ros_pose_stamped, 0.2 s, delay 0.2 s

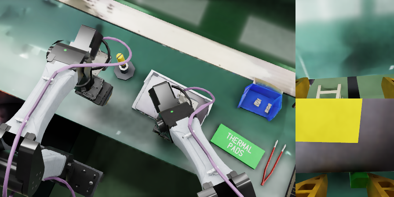R 224 -12 43, 5 -2 -100, -7 -100 2, 40. L 230 245 105, 0 0 -100, -8 -100 0, 80. Camera 57 -7 1064, 22 9 -97, 39 -92 0
right_pose: {position: {x: 0.2240, y: -0.0122, z: 0.0431}, orientation: {x: 0.999, y: -0.035, z: 0.028, w: 0.009}}
right_gripper: {position: 0.0396}
left_pose: {position: {x: 0.2302, y: 0.2451, z: 0.1050}, orientation: {x: 0.999, y: -0.038, z: 0.002, w: 0.002}}
left_gripper: {position: 0.0799}

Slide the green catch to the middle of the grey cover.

right_pose: {position: {x: 0.2301, y: 0.0290, z: 0.0501}, orientation: {x: 0.998, y: -0.044, z: 0.036, w: -0.001}}
right_gripper: {position: 0.0395}
left_pose: {position: {x: 0.2302, y: 0.2451, z: 0.1050}, orientation: {x: 0.999, y: -0.038, z: 0.001, w: 0.002}}
left_gripper: {position: 0.0804}
